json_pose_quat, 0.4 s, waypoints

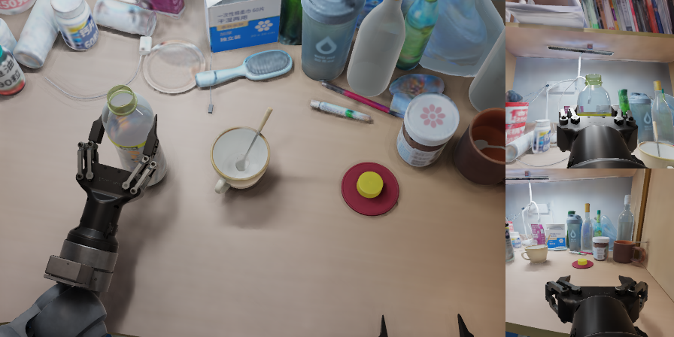R 324 -197 62, 96 17 -21, 17 -98 0, 103. L 515 242 165, 96 -11 27, -10 -99 -3, 67. Camera 122 4 941, 40 7 -91, 16 -99 0
{"right": {"position": [0.324, -0.197, 0.062], "rotation": [0.056, -0.774, -0.068, -0.626], "gripper": 0.103}, "left": {"position": [0.515, 0.242, 0.165], "rotation": [0.032, 0.603, -0.042, 0.796], "gripper": 0.067}}

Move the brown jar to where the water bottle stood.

{"right": {"position": [0.325, -0.197, 0.062]}, "left": {"position": [0.512, 0.241, 0.166], "rotation": [0.032, 0.603, -0.041, 0.796], "gripper": 0.103}}
